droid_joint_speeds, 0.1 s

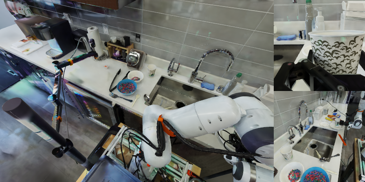R joints -60 48 -14 -118 109 82 19, 400 -455 260, 100 9 3, 9 -100 -3, 80. Camera -223 -43 1052, 55 34 -76, 52 -86 0

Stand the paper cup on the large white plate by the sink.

[0.00, 0.00, 0.00, 0.01, -0.01, -0.01, 0.00, 0.09]
